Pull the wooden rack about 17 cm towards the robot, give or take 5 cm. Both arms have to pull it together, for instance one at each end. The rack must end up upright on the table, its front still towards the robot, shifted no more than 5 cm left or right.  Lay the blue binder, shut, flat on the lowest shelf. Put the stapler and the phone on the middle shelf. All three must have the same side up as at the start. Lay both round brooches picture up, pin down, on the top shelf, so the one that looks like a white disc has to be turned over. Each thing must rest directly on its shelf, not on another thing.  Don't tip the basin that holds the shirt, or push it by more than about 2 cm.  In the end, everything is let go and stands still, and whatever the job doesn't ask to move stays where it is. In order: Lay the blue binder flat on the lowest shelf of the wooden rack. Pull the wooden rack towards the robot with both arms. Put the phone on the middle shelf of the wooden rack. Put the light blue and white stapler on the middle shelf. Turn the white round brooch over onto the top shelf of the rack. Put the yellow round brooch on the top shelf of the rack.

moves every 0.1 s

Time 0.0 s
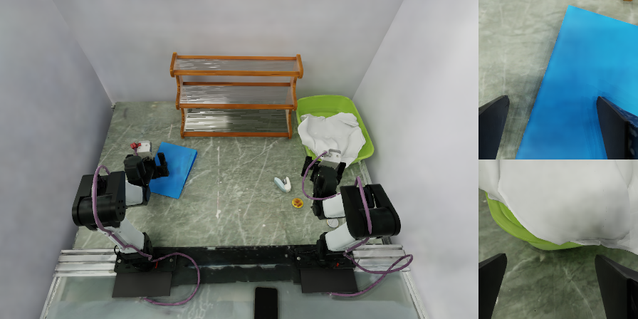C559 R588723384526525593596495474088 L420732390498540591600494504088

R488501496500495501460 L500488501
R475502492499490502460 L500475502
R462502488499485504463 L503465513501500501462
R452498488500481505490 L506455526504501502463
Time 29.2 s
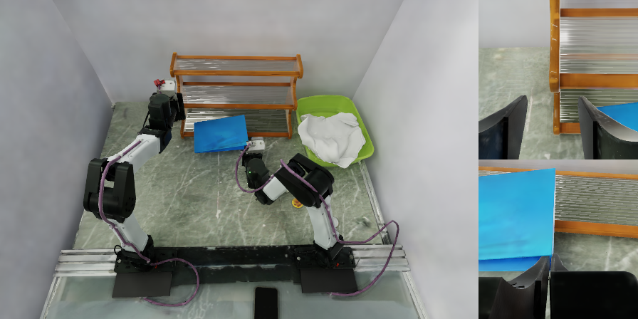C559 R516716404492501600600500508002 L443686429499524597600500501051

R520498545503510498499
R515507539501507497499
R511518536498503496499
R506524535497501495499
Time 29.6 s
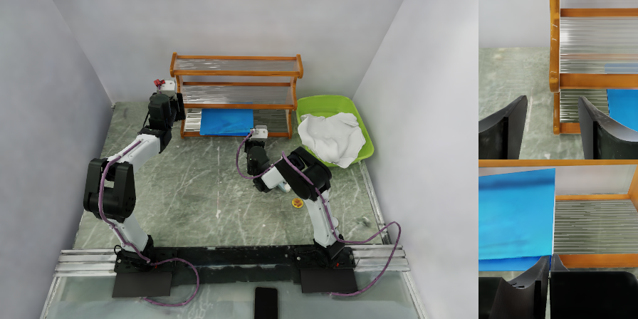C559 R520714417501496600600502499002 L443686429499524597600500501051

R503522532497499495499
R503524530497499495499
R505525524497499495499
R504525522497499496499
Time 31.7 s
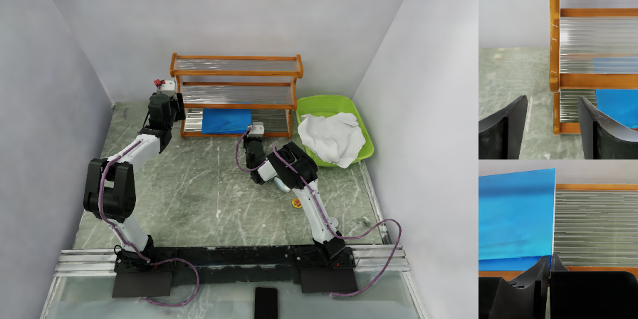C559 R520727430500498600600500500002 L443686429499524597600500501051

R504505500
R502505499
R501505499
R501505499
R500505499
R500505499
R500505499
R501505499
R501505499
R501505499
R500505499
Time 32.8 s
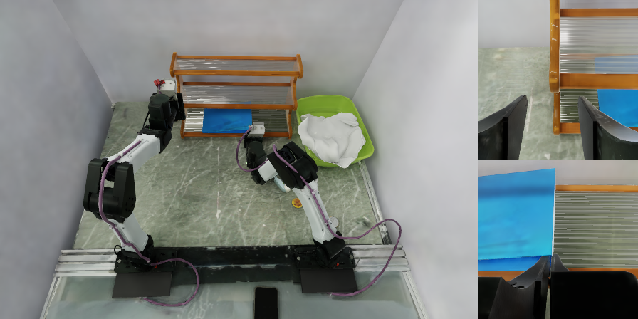C559 R520727431500497600600500500002 L443686429499524597600500501051

R500505499498500498514
R500505499498500498514
R500504499498500499512
R500503499
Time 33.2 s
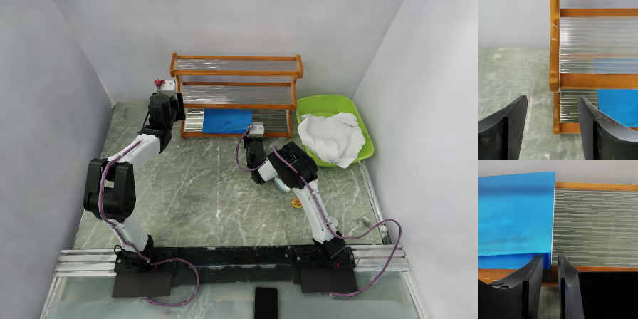C559 R521728431500499600600497500015 L443686429499524597600500501051

hold
hold
hold
R500499491
R500497483
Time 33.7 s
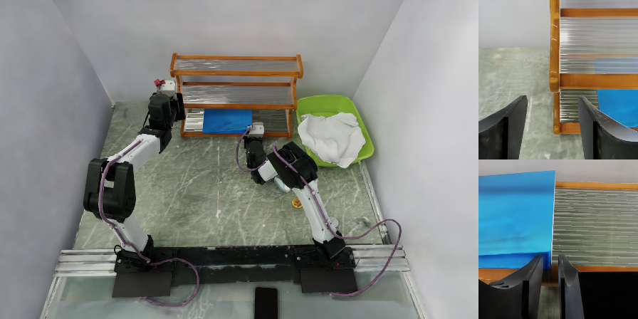C559 R521728430500499600600498500015 L443686429499524597600500501051

R500492469
R501486459
R506472456498500500535
R510457459499500500535
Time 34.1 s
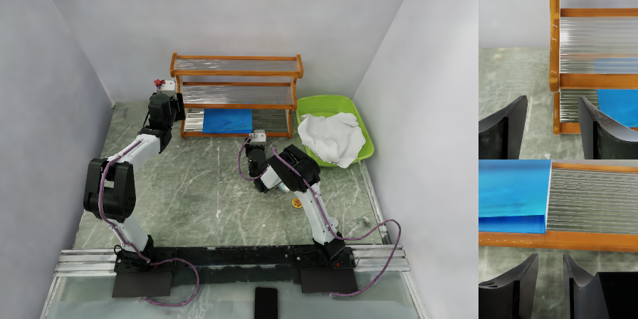C559 R523730419499504600600494501036 L443686429499524597600500501051

R527439482499501502525
R541429502499502503500
R549433515496501503500
R558447519492501501500
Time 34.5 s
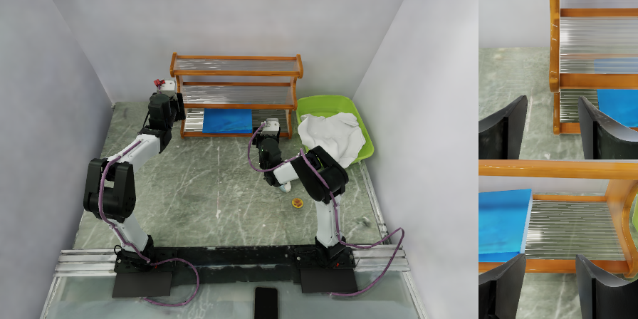C559 R535708420503503600600497497049 L443686429499524597600500501051

R555460516488498500500
R546463514487495500500
R540456516488494501500
R540449516490494502500
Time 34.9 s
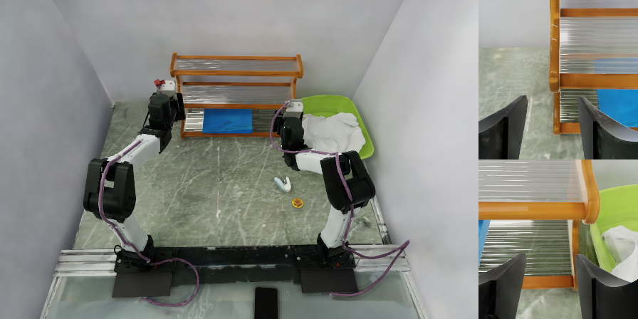C559 R554698426506515599600496495049 L443686429499524597600500501051

R534452513491494503500
R528459509492494503500
R512474502494494503500
R500484498496494502500
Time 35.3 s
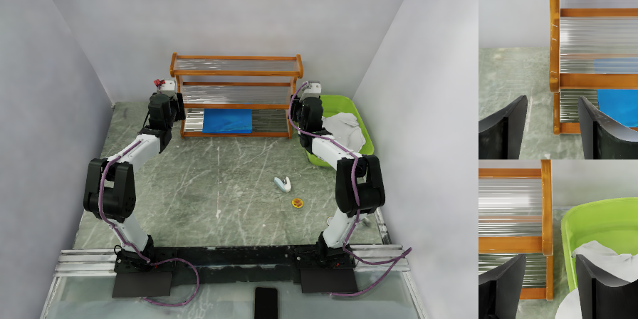C559 R565690431504524597600497496049 L443686429499524597600500501051

R494488495499495502500
R493482496502496502500
R495477499505498502500
R496474500506498502500
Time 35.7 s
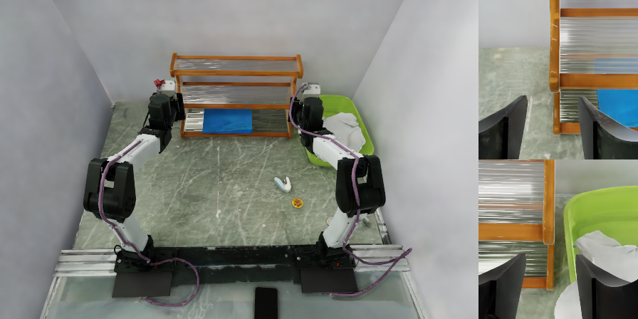C559 R565693429502529596600497499049 L443686429499524597600500501051

R497474500506499502500
R498476501506499502500
R499484501504500501500
R499495501
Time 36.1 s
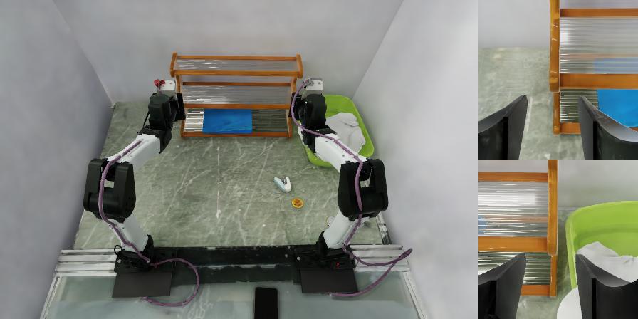C559 R564685429500523597600499500049 L443686429499524597600500501051

R500504501
R500505501
R500505501
R500505501
R500505501
R500505501
R499505501
R499505501
R499505501
R499505500
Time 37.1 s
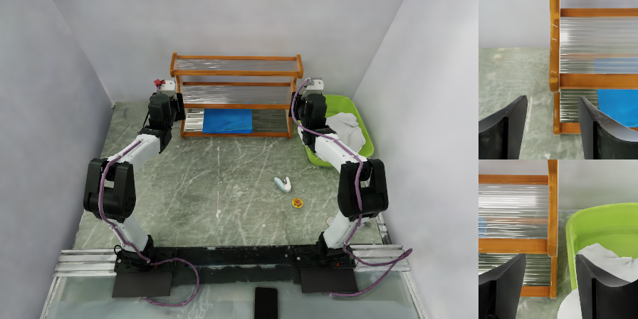C559 R564684429500523597600499500049 L443686429499524597600500501051

R499505500
R499505500
R499507507 L500501508
R499507513 L500502515
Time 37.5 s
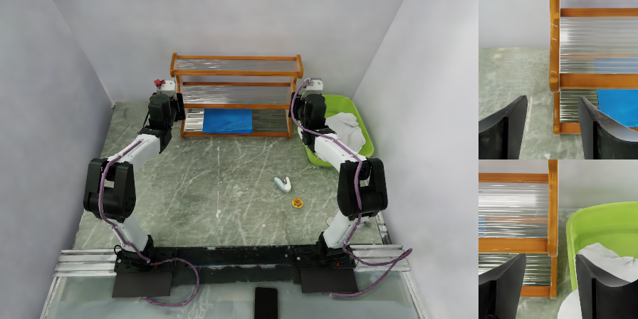C559 R564686430500524597600499500049 L443687429499524597600500501051

R499506521 L500503525
R499500527 L500502530
R499496528 L501501531
R500496528 L499501531
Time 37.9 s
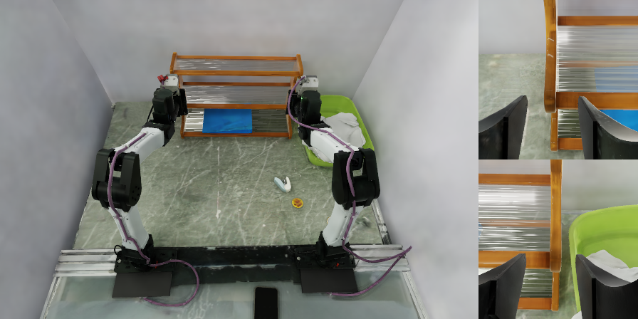C559 R563690438500525597600499500049 L444689438499524597600500501051

R502501522 L499504526
R504504518 L499508521
R505505512 L500511514
R505503510 L500510511
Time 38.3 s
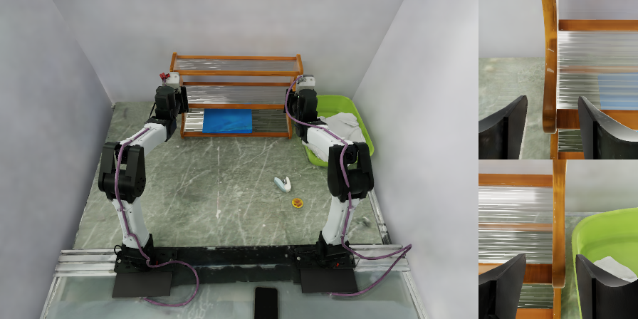C559 R562695442500527596600498500049 L444693443499526597600500501051

R504501509503500501500 L500507510
R504500509503500501500 L500504510503501500500
R504498508503500501500 L500500509504501500500
R504496506 L500499507
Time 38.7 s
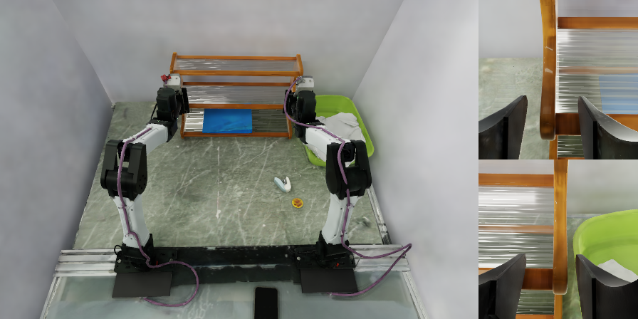C559 R562696444500525597600499500049 L444696445499524597600500501051

R504496504 L500499505502501501460
R504496503 L500499503501501501460
R504496503 L500499503501501501461
R504496503 L502500502500502500487
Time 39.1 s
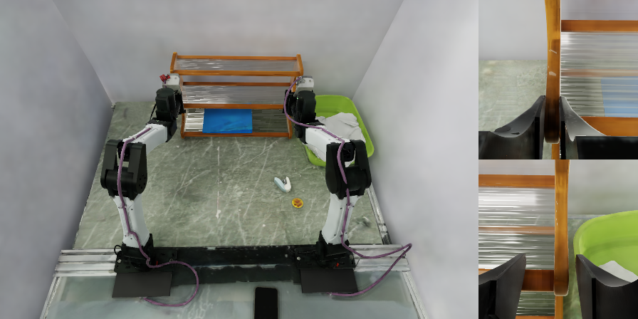C559 R561696444500524597600499500049 L443695445499523597600500502013

R504496502 L500500502500501501488
R504496502 L501500502500501501488
R504498501 L502500502500501501488
R502498500500500500460 L501500498
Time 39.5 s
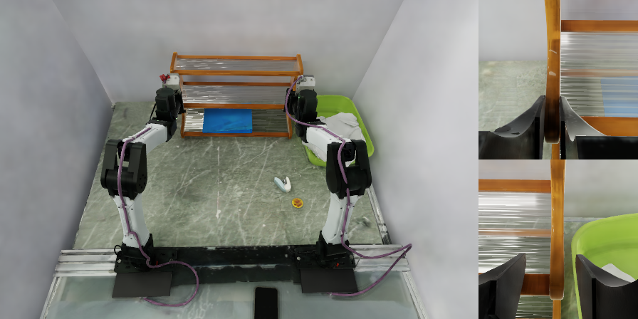C559 R562695445500523597600499500044 L443695446499523597600500501013

R500500499500500500460 L499499494
R499500496500499500462 L497499487
R494500493500498500487 L496499480
R495500487500499499488 L495499470500499501490
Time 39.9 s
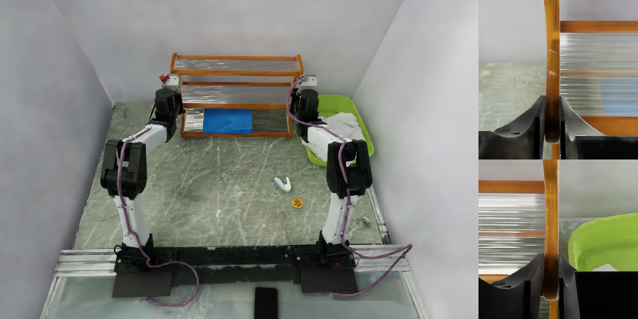C559 R564695445500523597600500500013 L443695445500521598600499500013

R494499482500499499488 L494498461
R494499474 L494498456497497501490
R495498468499500499490 L495498454497498501490
R496498465 L496498454497498501490
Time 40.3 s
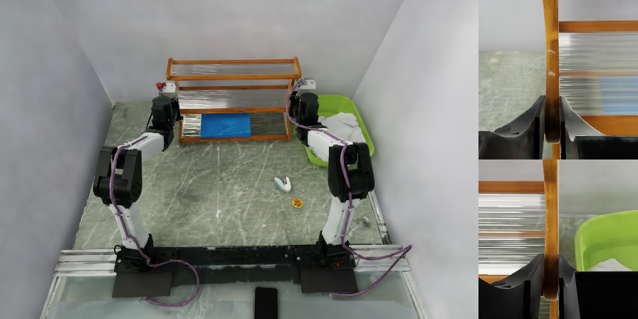C559 R561695440497523597600500503013 L440695436497521598600499503013

R497498463499501499490 L497498454
R498498463 L499497455
R500498463499501499490 L500497455498499501490
R500498464 L501497455
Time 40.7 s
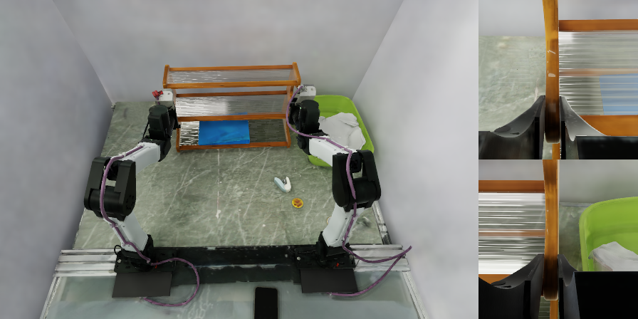C559 R560695432495524597600500505013 L439695425496523597600500504013

R501497464 L502496455499499501490
R501497464500501499490 L502496455
R502497464 L503496456500499501490
R503497464 L504496458
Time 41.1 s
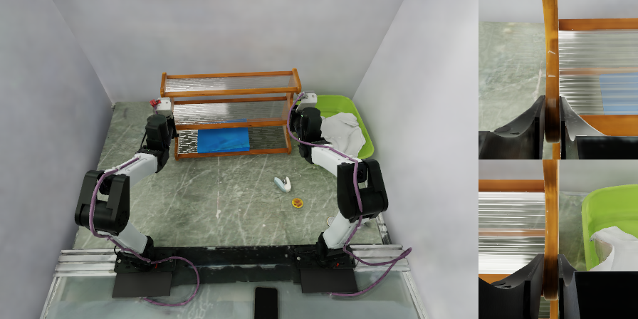C559 R559695423493524597600500507013 L439695415494524597600500506013

R503496464501501499490 L504495459
R504496466 L504495464
R503496469 L504495469
R502496473 L503495475
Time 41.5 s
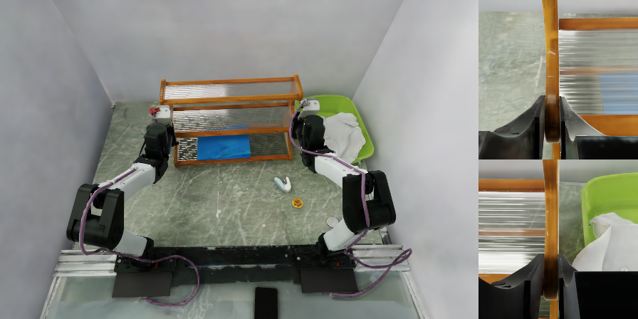C559 R560695415493525597600500507013 L440695406494524597600500506013

R502496477 L503494480
R502496479 L502495483
R501496480 L502494485
R501496480 L501494485
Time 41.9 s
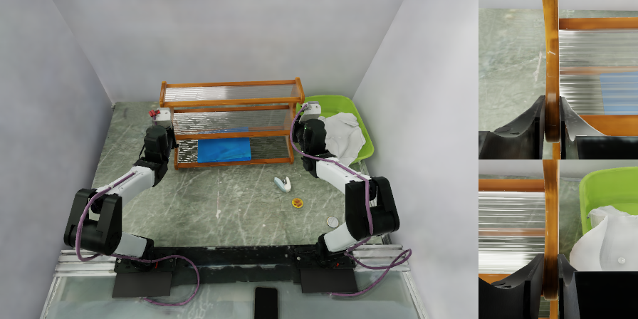C559 R561695411494525597600500506013 L440695404495525597600500505013

R500496484 L501495487
R499496484 L500494488
R499496483 L500495490
R499496484 L500494490
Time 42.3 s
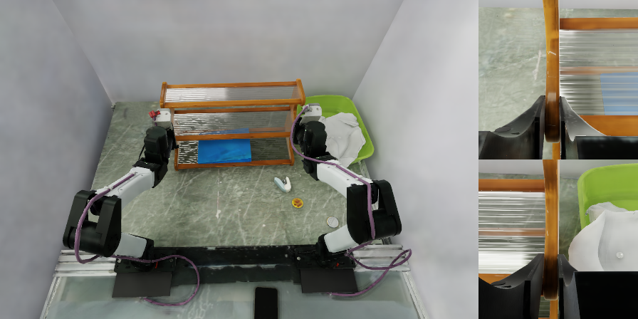C559 R561695409495525597600500505013 L441695403495525597600500505013

R499496486 L500494490
R499495489 L500494491
R498495490 L499494492
R498496491 L499494495
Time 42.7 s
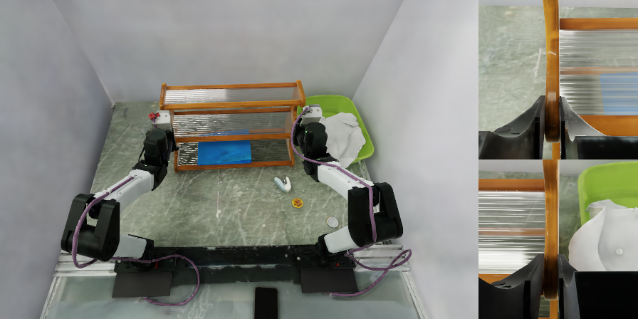C559 R561695408495525597600500506013 L440695401495525597600500506013

R499495491 L500494498
R499495493 L500495500
R499496496 L500495502
R499496499 L500495503
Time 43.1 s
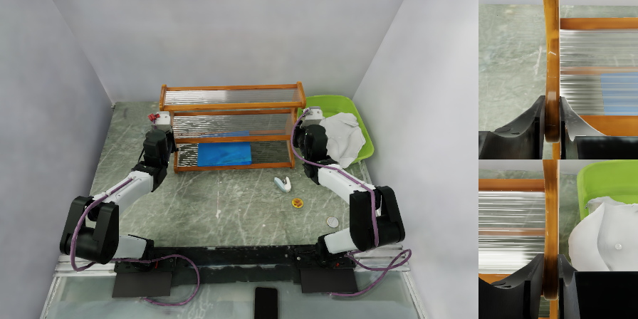C559 R561695406495525597600500505013 L440695400495525597600500505013

R499496500 L500495503
R498496500 L500495503
R498496500 L500495503
R499496501 L500495503
R499496501 L500495503
R498496501 L500495503
R499496501 L500495503
R499496501 L500495502
R499496501 L500495502
R499496501501500500532 L500495502502499500532
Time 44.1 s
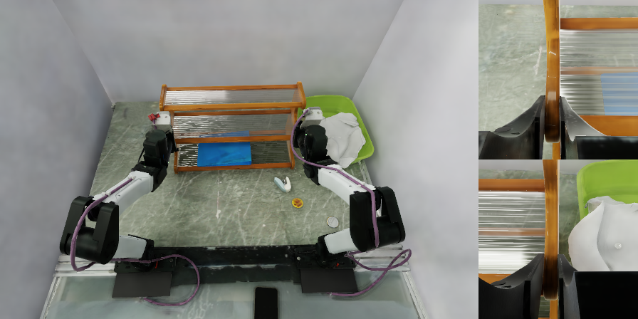C559 R561695406495525597600499505014 L440695400495525597600501505014

R499496501501500500532 L500495502502499500532
R500497501501500500528 L500496502501499499529
R503507501 L498509498496498497500
R505515501494502501500 L498517496493499496500
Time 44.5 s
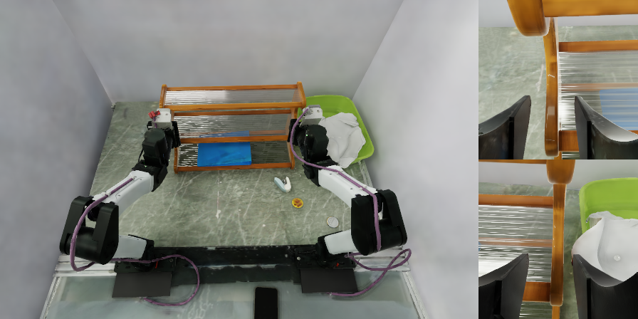C559 R559690406494518598600498507044 L441689402495516599600503505044

R505517501494502501500 L498519495492499497500
R504517501494502501500 L498519495492499497500
R503506494494501500500 L499508489493499498500
R503493488495501501500 L500494483494500499500
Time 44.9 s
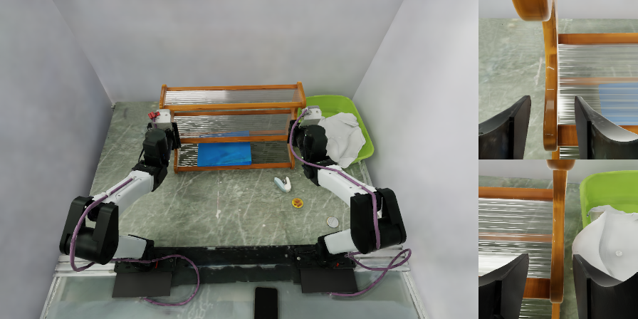C559 R560693405494523597600498507044 L441692401495521598600501505044

R503483475 L502486471496500500500
R503472464 L503481461498501500500
R504469457503501502500 L506486455
R503484466 L504502466495501501500
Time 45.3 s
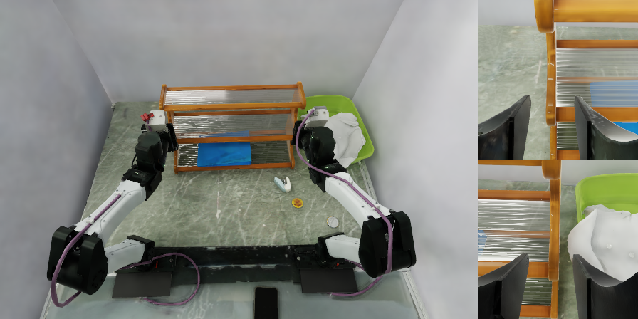C559 R561682397494519598600500506044 L442679391497515599600498504044

R496514470495497494520 L514519472491508505540
R491535475490494487520 L525531478487514509540
R484549474487491485515 L534533481486519510533
R479547473487489486500 L537527484489522511507
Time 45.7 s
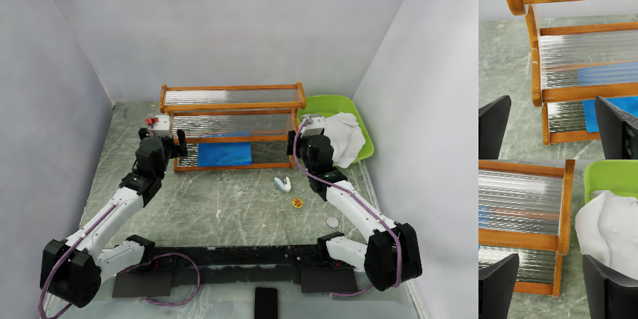C559 R557689390490527596599493513063 L448680385506520598600501494085

R478540475489489488500 L534521488491522510500
R479540474489490492500 L533517490493521510500
R482542472488490495500 L534513490494522509500
R484545469486491497500 L536510491495522509500
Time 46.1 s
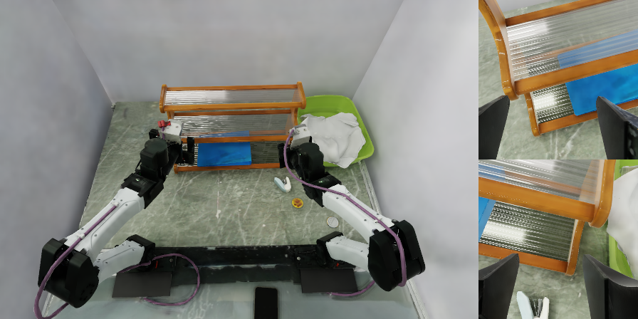C559 R551700383482538591596488524063 L457683382521526594597506477087

R489535475489493498500 L528508494496517507500
R492534474488493500500 L528508493496517507500
R495536473487493502500 L528509492496518508500
R497543469485493503500 L532508490496521508500
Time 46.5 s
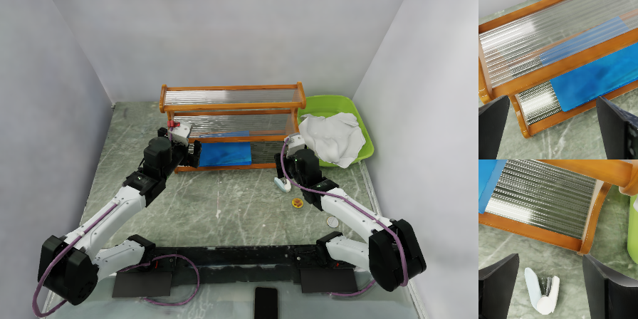C559 R549709377477548585595490531063 L463684380533529590593510463087

R498535474488494502500 L527508492496517507500
R503534475488495503500 L532509488496521508500
R508533476488495504500 L537511484496524509500
R508526481491496504500 L544511479496529510500
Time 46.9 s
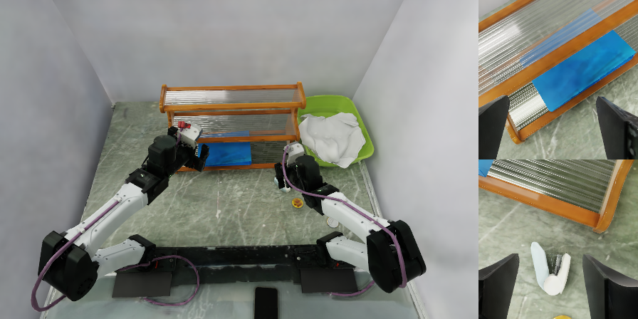C559 R550719371473557578593495536063 L472684377546533583585513448087

R505518485493497503500 L546512476496531510500
R498508490497497502500 L546513473496532510500
R498504493499497502500 L545513471496532510500
R499504494 L544514468496533509500
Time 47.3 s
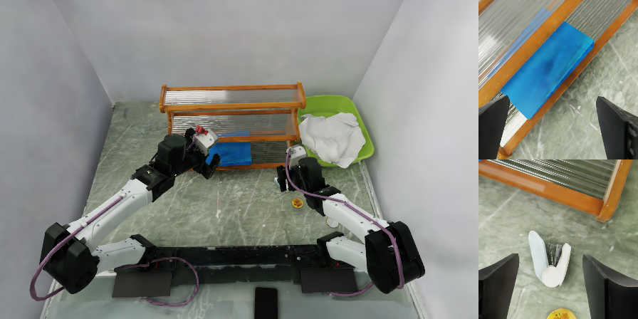C559 R551722369471559575593498537063 L484685371563539567567517427087

R500504494 L543514466496533509500
R499503495 L540515464497533509500
R500501498 L539515462497534508500
L537516460497534508500
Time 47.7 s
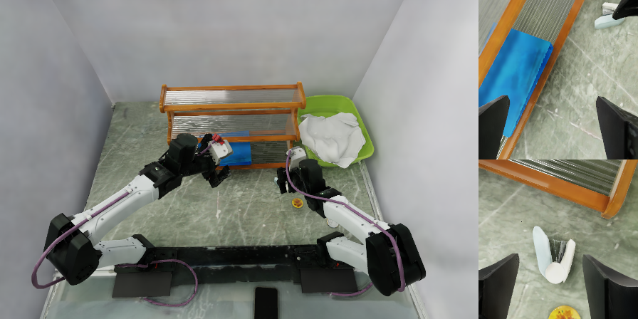C559 R550722368469559575592500539063 L495687362577545546543518412087

L536515459497534507500
L535516456497534507500
L533516454497534506500
L531516452497534506500
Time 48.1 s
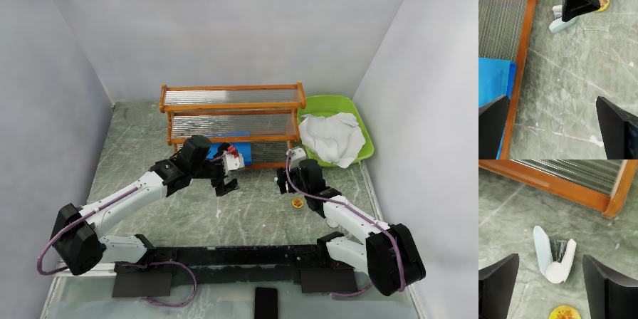C559 R550722368469559574592500539063 L505690352584549523515519403087

L529516452496534506500
L527516450496534505500
L525517449496534505500
L522518447495534504500
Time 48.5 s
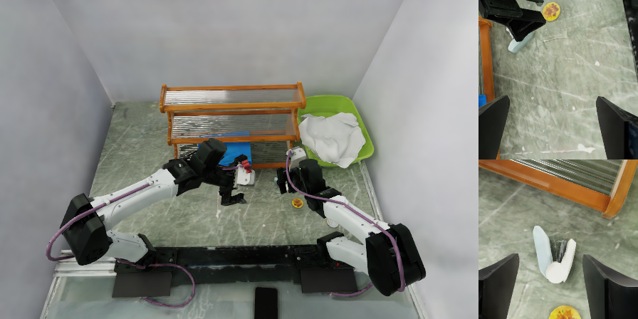C559 R550722368469559574592500539063 L513692340584553498487517402087

L521518445495535504500
L519517444494535503500
L517518443494535503500
L510514456494526502500
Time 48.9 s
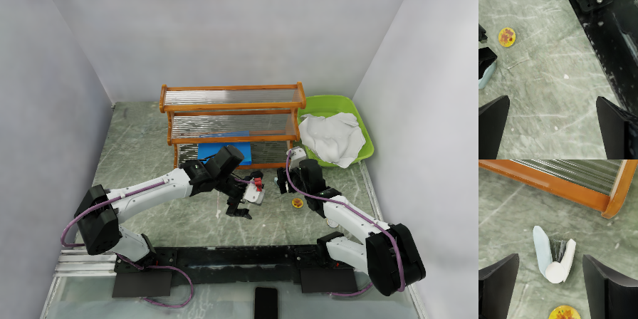C559 R550722368469559574592500539063 L520696327579556473459514410087

L507514456494526502500
L507514453493526502500
L506511460493523502500
L506515454492525502500
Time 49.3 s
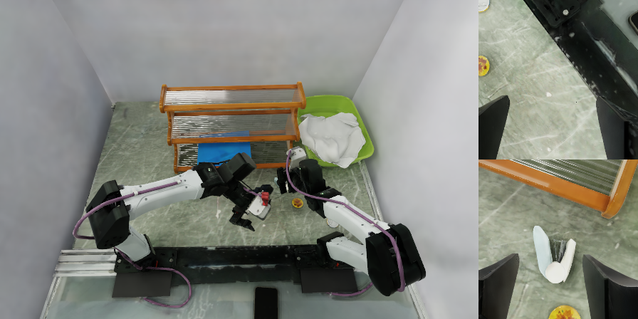C559 R550722368469559574592500539063 L524699318571556458442512419087

L503516452492526503500
L502513458492522502500
L502515453492524502500
L500515451491525502500
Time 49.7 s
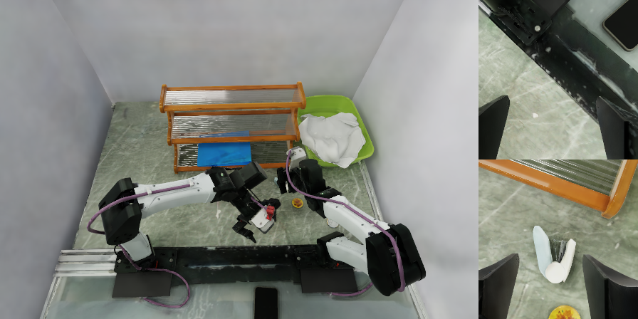C559 R550722368469559574592500539063 L526702308561557444428510431087

L500513457491522502500
L499515452490524503500
L496516451490525503500
L495513456490522503500
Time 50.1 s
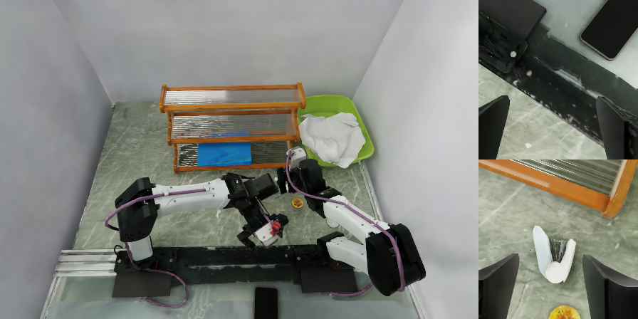C559 R550722368469559574592500539063 L529706298548556432416508447087

L493516452490523503500
L491517450489523504500
L492514454489521504500
L491517451489522504500
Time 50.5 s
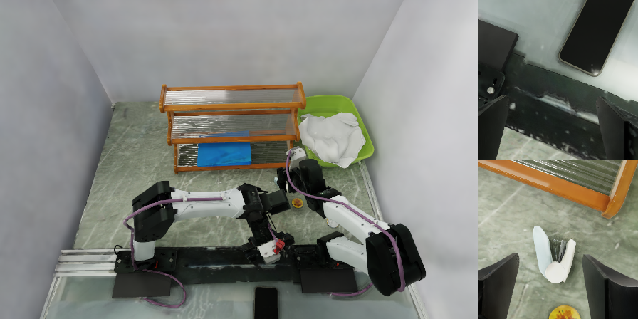C559 R550722368469559574592500539063 L530711286533555423407505464087

L488517451489523504500
L488515455489521504500
L487516455489520505500
L484515458489518505500
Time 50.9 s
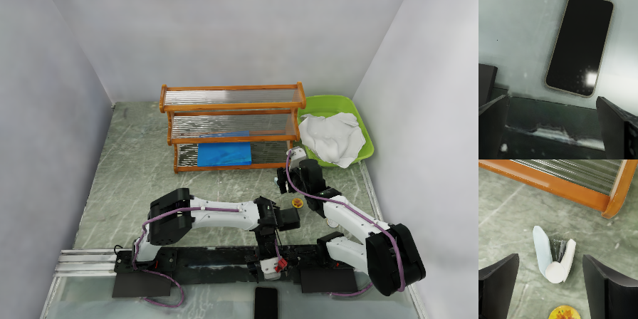C559 R550722368469559574592500539063 L531716276517553417402505482087

L484513462490516505500
L484510465490514506500
L486506473490511506500
L486504477490509506500
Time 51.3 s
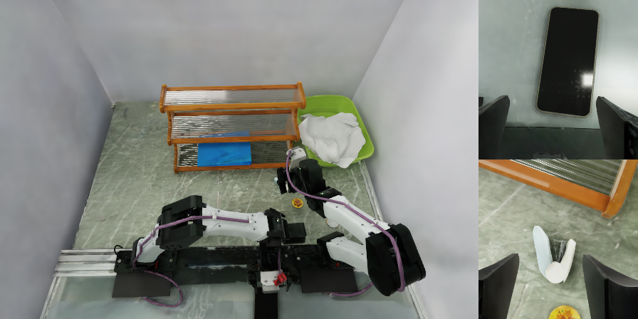C559 R550722368469559574592500539063 L530720269506552415400504495087

L486504480491508506500
L485504480491507506500
L485504479491507507500
L485504479491506507500
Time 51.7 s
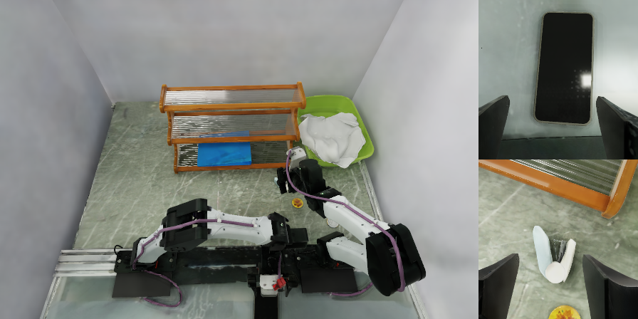C559 R550722368469559574592500539063 L529722266501551414400505501087

L486504480491506507500
L486504481491505507500
L487502484492504507500
L487500486492503507500
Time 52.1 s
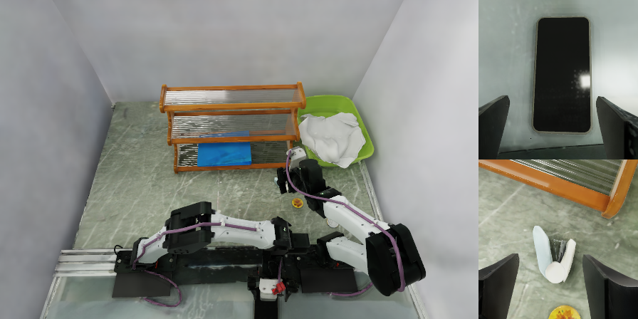C559 R550722368469559574592500539063 L529723263498551414400505505087

L488499488492502507500
L488499489492501508500
L488499489492501508500
L488499489492501508500
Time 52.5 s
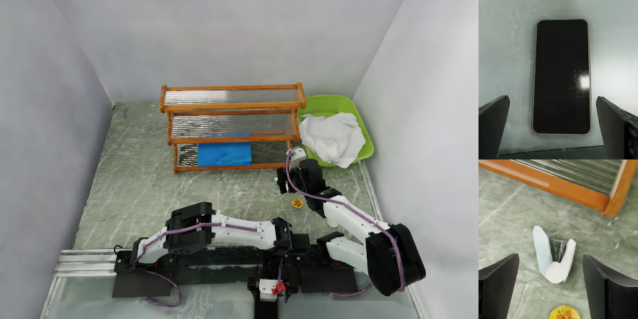C559 R550722368469559574592500539063 L528723263497550413400504506087

L489499490493501507500
L491498492494500505500
L495496496496500503500
L497497498
